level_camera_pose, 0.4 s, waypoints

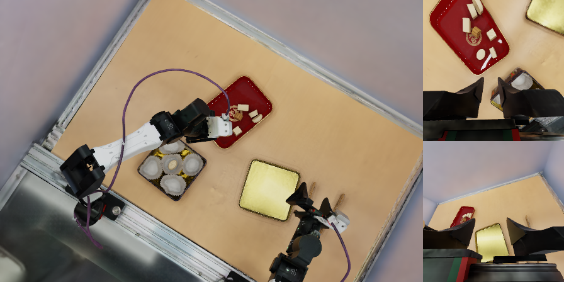R 293 1250 29, 46 20 86, 79 34 -50, 81. L -31 1374 237, 54 84 10, 8 6 -99, 37. Camera 1485, 0 99 14, 100 0 0
R573812257546520586579534450081 L492844309554584510508506401037

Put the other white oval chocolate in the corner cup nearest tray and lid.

L500847315547588494474507404037
